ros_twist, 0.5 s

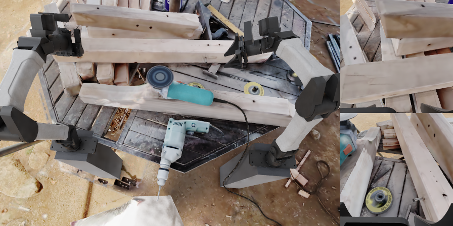R 376 -207 177, 5 88 -47, 100 -5 1, 58. L 339 443 214, 74 2 -67, 1 -100 -1, 74. Camera -214 6 901, 41 2 -91, 7 -100 1

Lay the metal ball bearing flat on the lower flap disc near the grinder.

right_twist: {linear: {x: -0.001, y: 0.000, z: 0.000}, angular: {x: 0.00, y: 0.00, z: 0.00}}
right_gripper: {position: 0.058}
left_twist: {linear: {x: 0.000, y: 0.000, z: 0.000}, angular: {x: 0.00, y: 0.00, z: 0.00}}
left_gripper: {position: 0.074}
